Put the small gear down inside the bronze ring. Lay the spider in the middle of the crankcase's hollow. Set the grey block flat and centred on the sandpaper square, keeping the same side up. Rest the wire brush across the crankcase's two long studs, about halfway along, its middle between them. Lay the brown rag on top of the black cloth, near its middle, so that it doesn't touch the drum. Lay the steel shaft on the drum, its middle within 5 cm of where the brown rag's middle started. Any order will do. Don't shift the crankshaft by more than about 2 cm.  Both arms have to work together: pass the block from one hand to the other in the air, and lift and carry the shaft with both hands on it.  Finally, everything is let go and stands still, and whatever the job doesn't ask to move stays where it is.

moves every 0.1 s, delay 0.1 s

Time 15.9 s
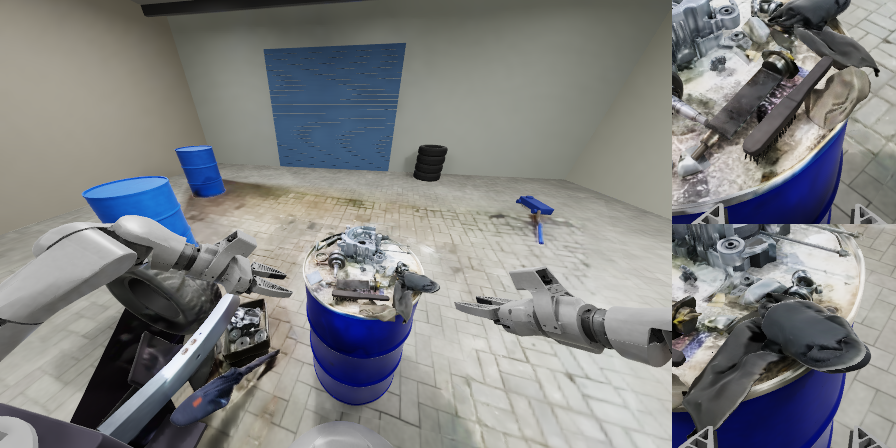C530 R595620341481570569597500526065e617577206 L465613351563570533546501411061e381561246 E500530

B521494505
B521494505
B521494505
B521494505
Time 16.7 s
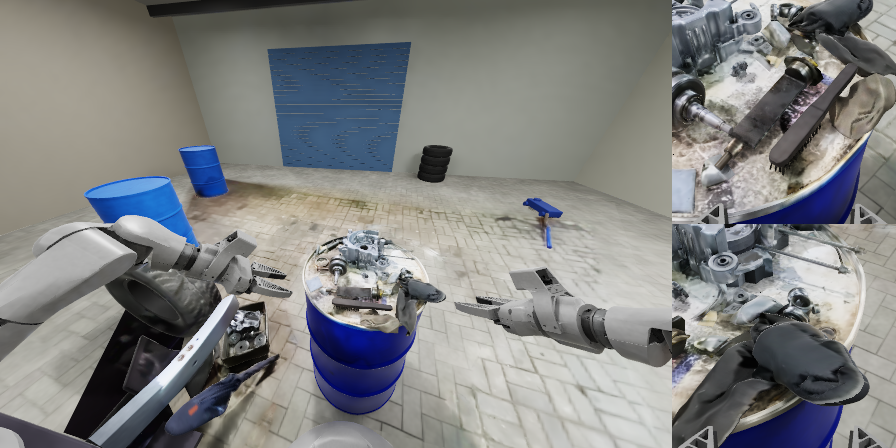C531 R594619339481570569597500526065e616576204 L463612349563570533546501411061e380560244 E500530

B521495505
B521495505
B521495504
B521495504
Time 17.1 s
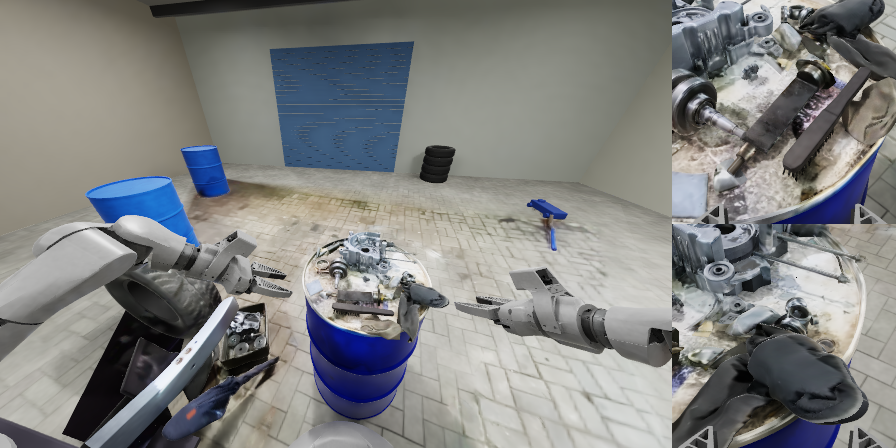C531 R595619341482570569597500525065e616576206 L465612351563570533546501411061e381560247 E500530

B520495504
B520495505
B521495505
B521495505
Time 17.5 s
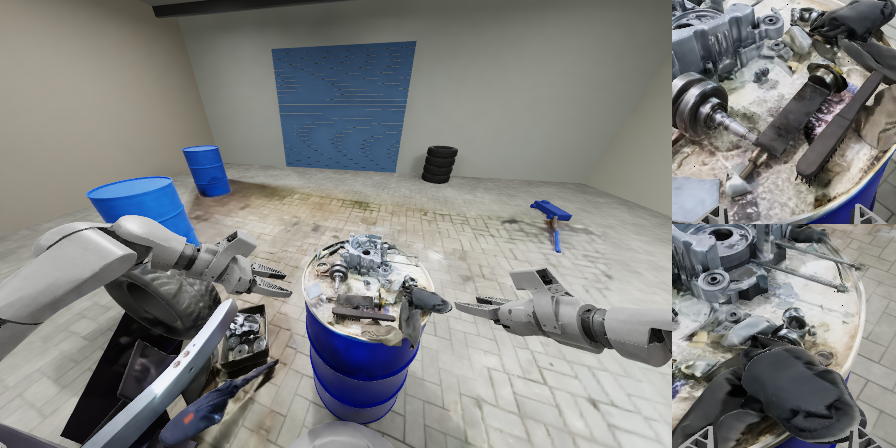C531 R596620340481570569597500526065e618577205 L465613350563570533546501411061e382561245 E500530

B521495505
B521495504
B521496504
B521496504
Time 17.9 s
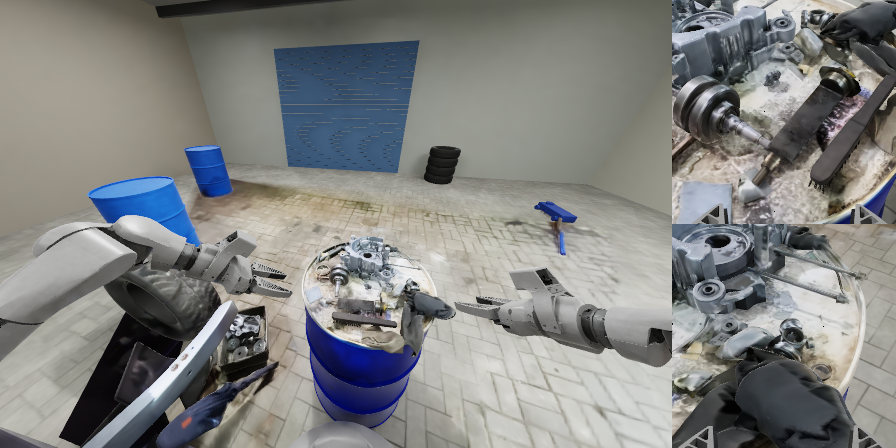C532 R593621340482570570597500525065e614578205 L463614351563570533545501411061e379562246 E500530

B521496505
B521496505
B516497504
B512498502
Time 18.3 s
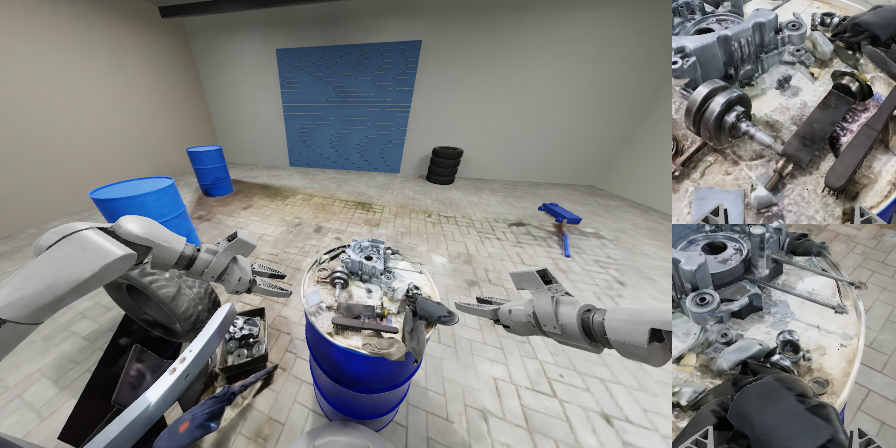C531 R593624342481570569596500526065e616581207 L463617351563570534547501412061e380565246 E500530

B507499501
hold
hold
hold
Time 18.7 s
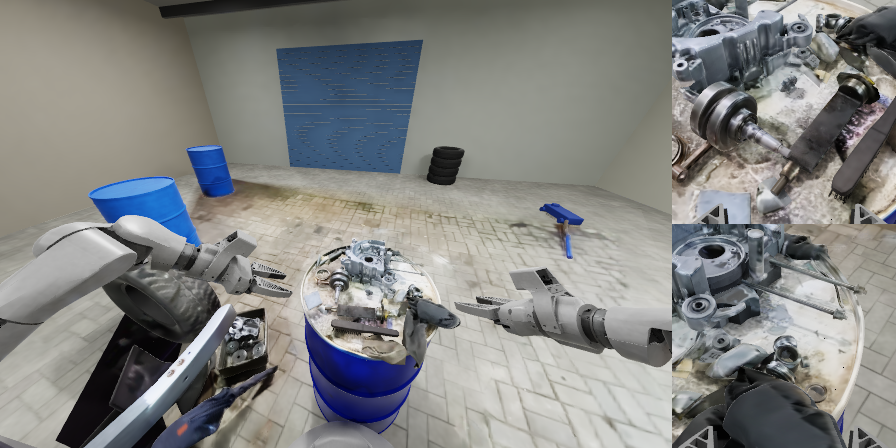C531 R594622342481570569596500527065e617578207 L464614350563570534547501412061e381563245 E500530

hold
L503501502500500499500e501502502
L511505507500497496500e503509504
L522510514499494493500e507518506
L533513517499492490500e511527509
L542513520499491489500e515532511
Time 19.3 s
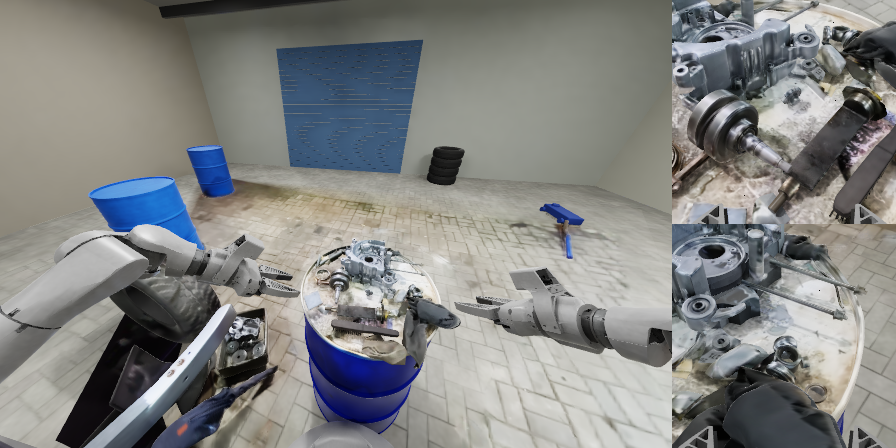C531 R594622342481570569596500527065e617578207 L470618354565566537551497414061e383567247 E500530

L550515517498491489500e519535514
L555512515498492489500e522535516
L559509510497493490500e524534517
L557506506497494492500e525530517
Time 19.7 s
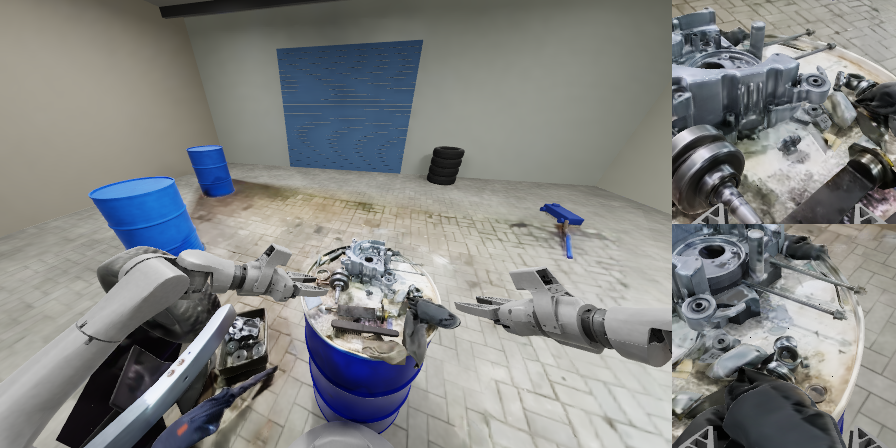C531 R594622342481570569596500527065e617578207 L490626359569558543560486422061e390580252 E500530

L551502502498496494500e523524515
L541500499498498495500e519518512
L526498499499499497500e512511508
L511498500e505504504
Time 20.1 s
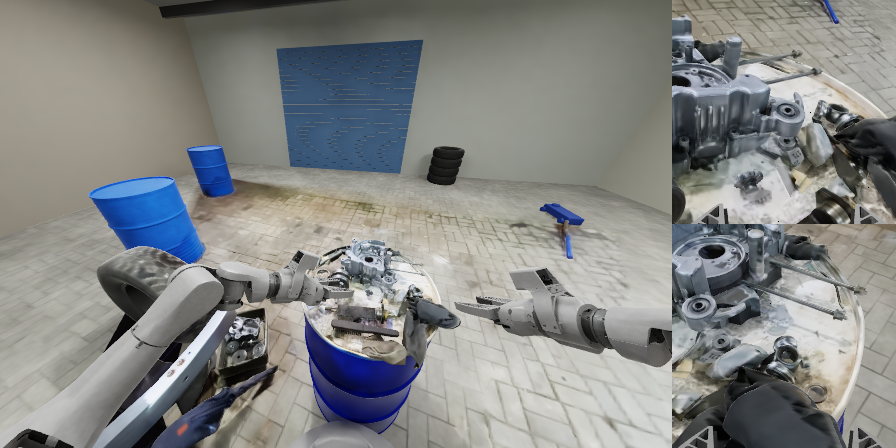C531 R594622342481570569596500527065e617578207 L508628360571554544563478426061e398589257 E500530

L503498500
L502499500
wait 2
L503502502499499500500e502502502
L506507508498497499500e507506506
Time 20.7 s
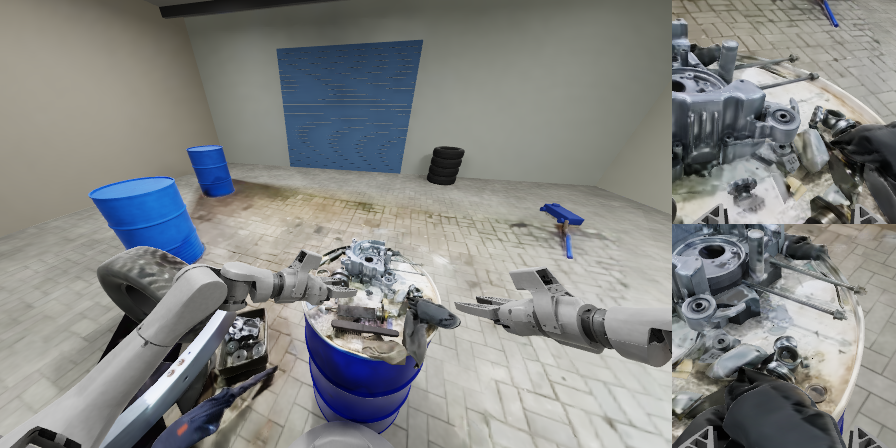C531 R594622342481570569596500527065e617578207 L510627360571554545563478426061e399590258 E500530

L511514515498495499500e514510510
L518521521497492500500e522515515
L525525525497491501500e529517520
L533528523496491502500e536517524
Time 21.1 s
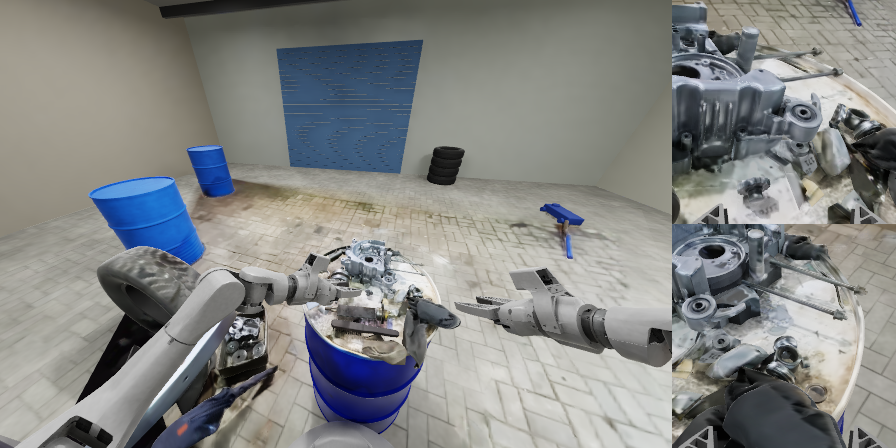C531 R594622342481570569596500527065e617578207 L517637367566557549571475434061e408595264 E500530

L539529521496491503500e541516527
L545528515496492505500e545513528
L549525510497494507500e548509529
L550519505499496508500e549505528
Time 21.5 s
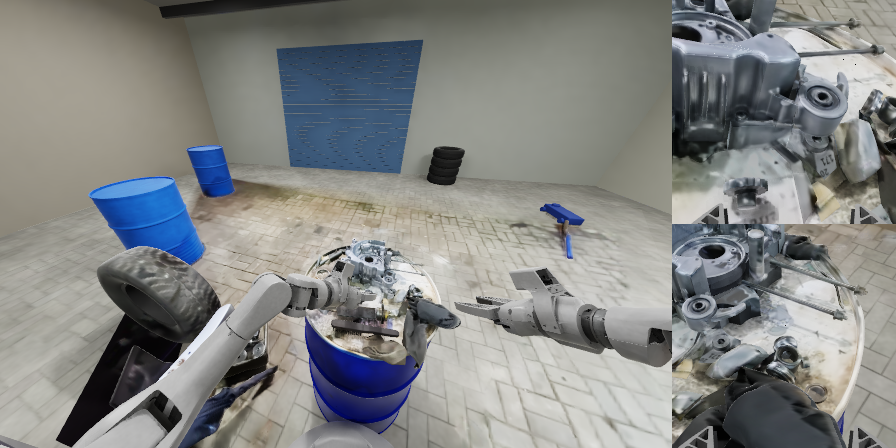C531 R594622342481570569596500527065e617578207 L531650372556564552579477443061e422600273 E500530

L547514500501497510500e547500526
L542507498502498510500e544497523
L537501498504499510500e540495520
L530498498504500509500e534494516
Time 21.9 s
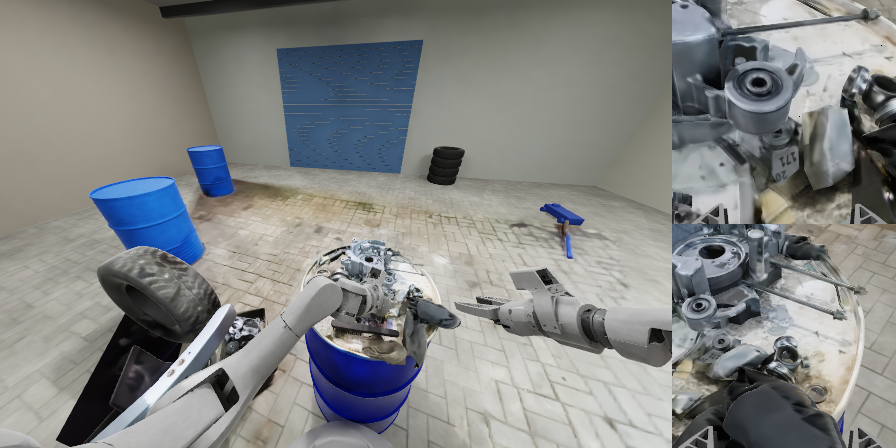C531 R594622342481570569596500527065e617578207 L549657371542572556584493446061e441600283 E500530

L522495498503500506500e525494511
L513495499502500504500e515496507
L506498500e506498503
hold
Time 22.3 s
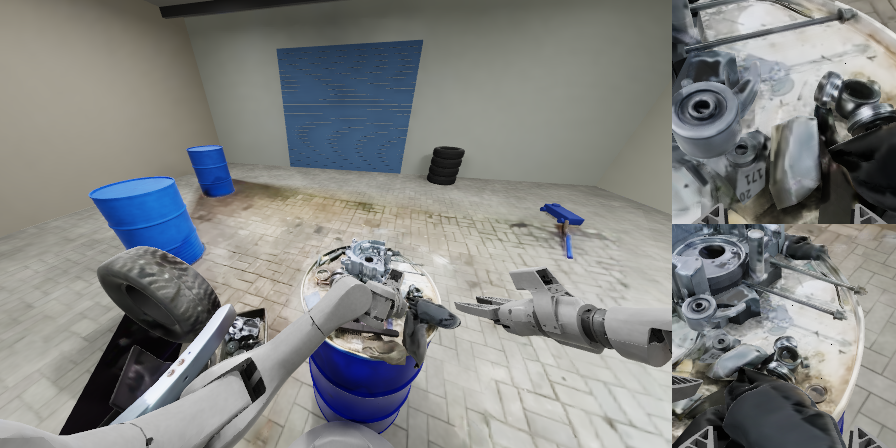C531 R594622342481570569596500527065e617578207 L555656370537573558584500446061e449599287 E500530

hold
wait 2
L503504503500500500492
L505509506500500500492
L507509509501500500490
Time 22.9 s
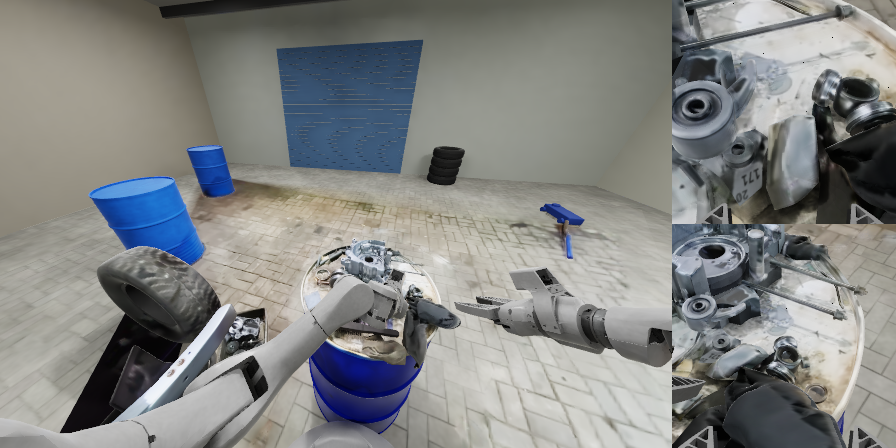C531 R594622342481570569596500527065e617578207 L556658371537573557584500446053e450598288 E500530

L507508510501500499494
L507508510
L506509510
L507509510
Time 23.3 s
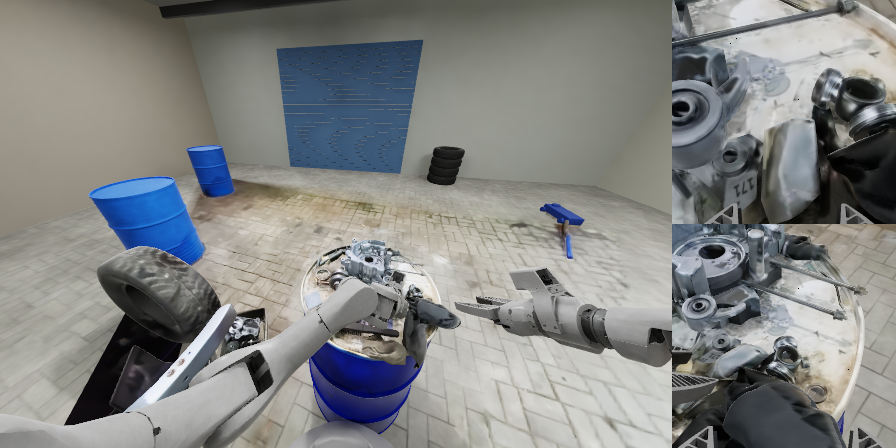C531 R594622342481570569596500527065e617578207 L559662374537573558584500446047e452596290 E500530

L506507509
L507504510
L508503512
L508502511
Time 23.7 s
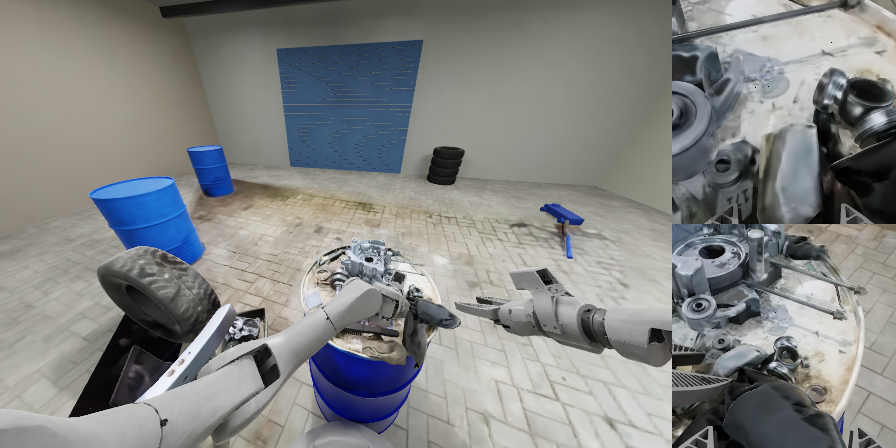C531 R594622342481570569596500527065e617578207 L561665377537573558584500446047e454594292 E500530

L506501508
L505500506
L503500504500500500492
L501499502500501500492
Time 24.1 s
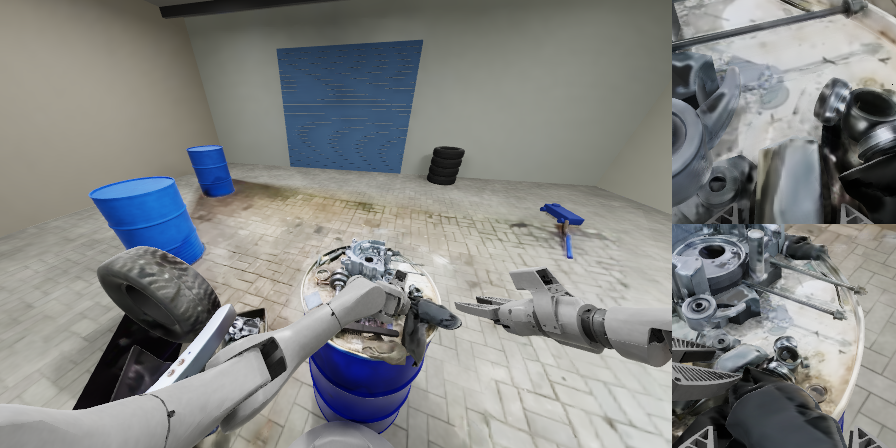C531 R594622342481570569596500527065e617578207 L563666380537573558584500446043e457592294 E500530

L501499501500501500484
L500499501500500500484
L500500500500500500484
L500500500500500500492
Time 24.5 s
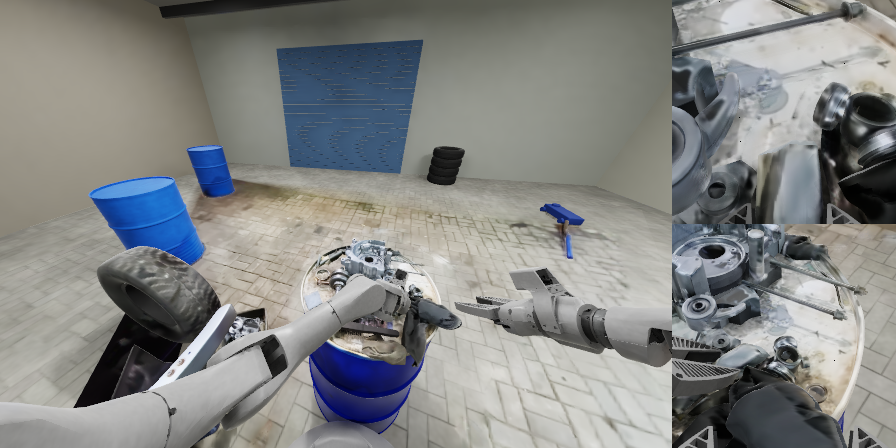C531 R594622342481570569596500527065e617578207 L563666380537573558584500445033e457592294 E500530

L500500500500500500492
L499496499500500500492
L498493497
L495492494
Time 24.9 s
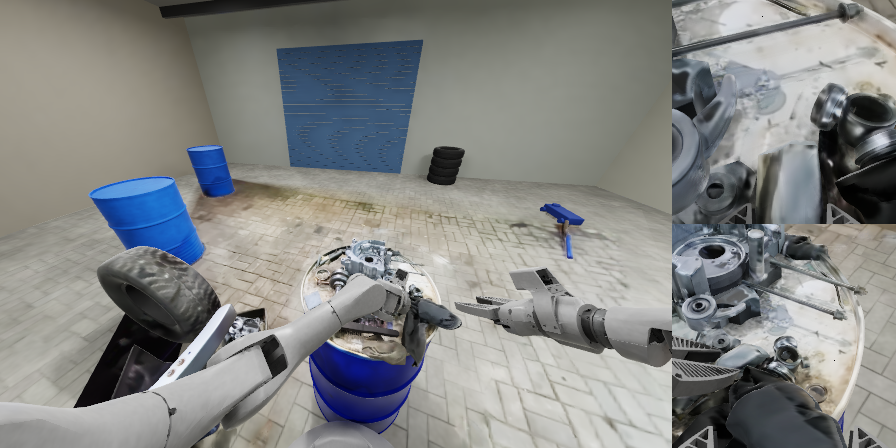C531 R594622342481570569596500527065e617578207 L563664380538573558584500445033e456592294 E500530

L492493491
L493496493
L495495494500501500490
L495491493
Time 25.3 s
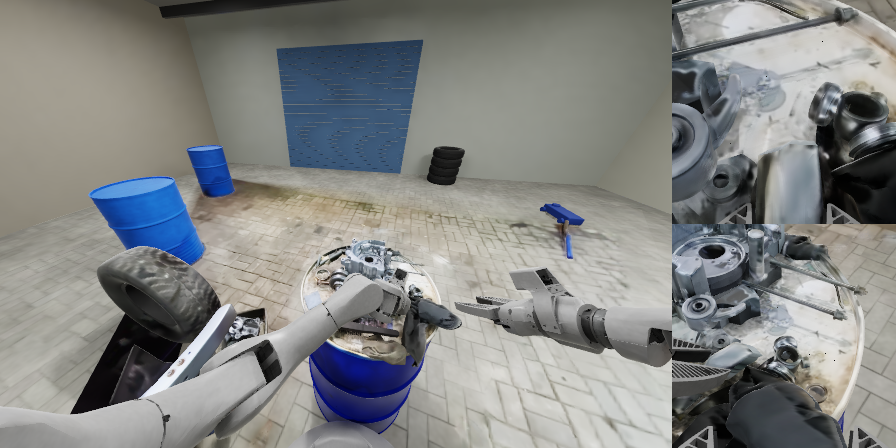C531 R594622342481570569596500527065e617578207 L561662377538573557583500444033e454594292 E500530

L494488494500502500490
L494488493500503500490
L493488494
L494490495500502500490
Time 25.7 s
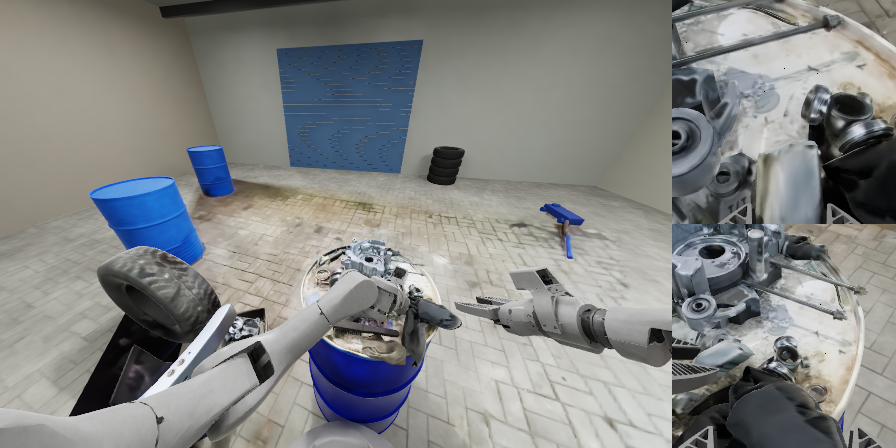C531 R594622342481570569596500527065e617578207 L559657374540573556581501442033e450594292 E500530

L496490495500508500490
L496488495500514499490
L494489499500511500490
L493489500501511501490
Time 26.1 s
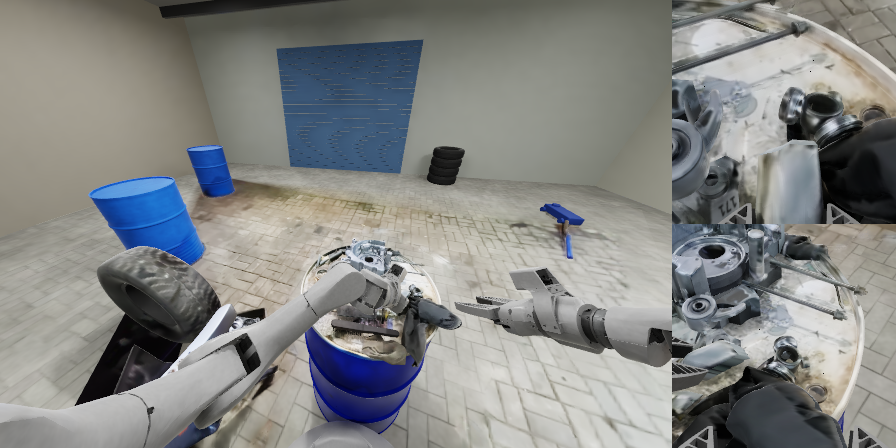C531 R594622342481570569596500527065e617578207 L558654371547573550574499432033e444591295 E500530

L496487496501515500490e473470524
L494489500501511500490e477473521
L491485508502510500490
L496485499501514500490
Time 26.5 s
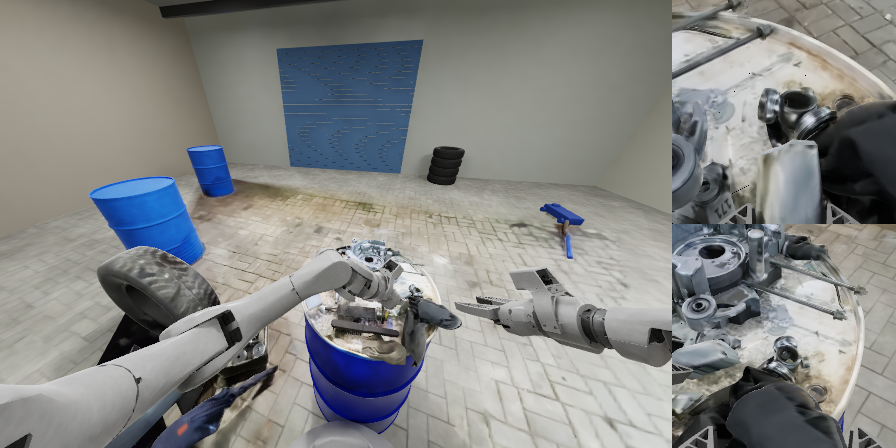C531 R594622342481570569596500527065e617578207 L557650369555573541560499420033e435582302 E500530

L495486503501510500490
L495485504501510500490
L496485499501514500490
L494487504502511500490
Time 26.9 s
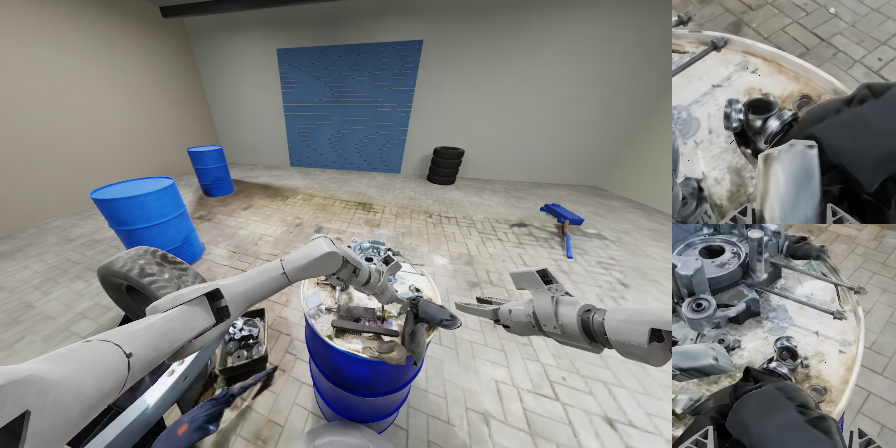C531 R594622342481570569596500527065e617578207 L557646366562573527542499409033e430573308 E500530

L496491508502504500490
L498496505
L500499502
hold
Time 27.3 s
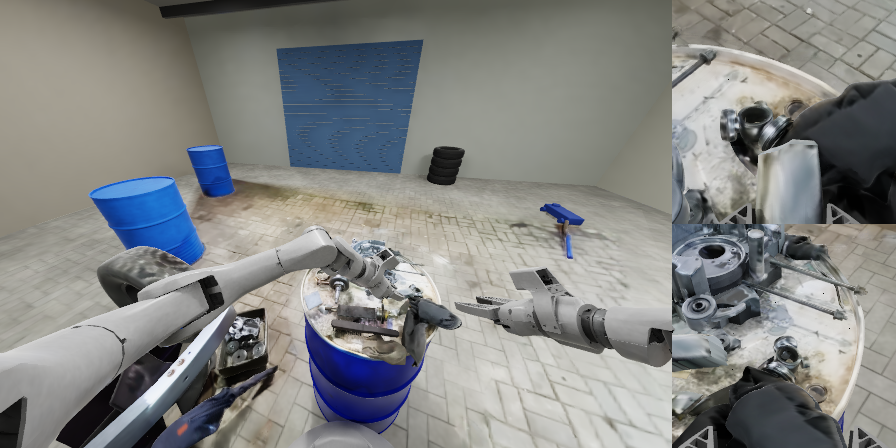C531 R594622342481570569596500527065e617578207 L556644368563573526538500408033e427568310 E500530

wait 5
L498500502e498499499
L494501506500501498490e493497499
L487502512500502497490e487493499
L477503518500503496490e482488499
L468501521501505496490e477484498
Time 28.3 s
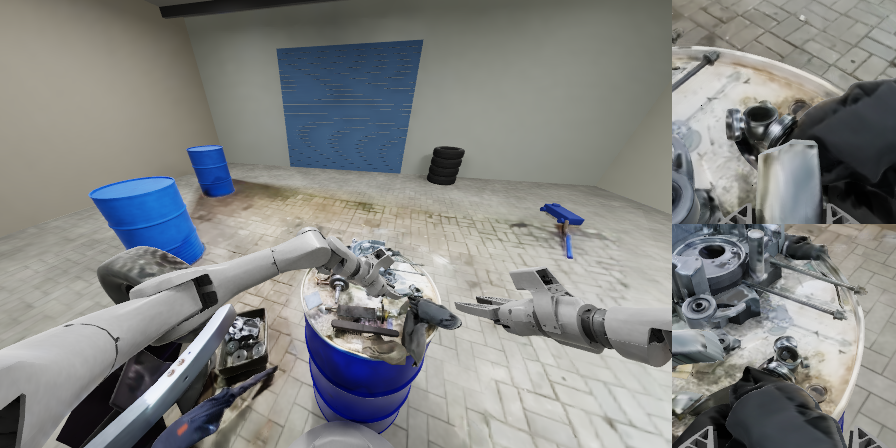C531 R594622342481570569596500527065e617578207 L552645370568570523534498406033e423565309 E500530

L458500521502507497490e474482496
L449499518503509497490e472480494
L439500512503511499490e471479492
L430500506503512501490e471478490
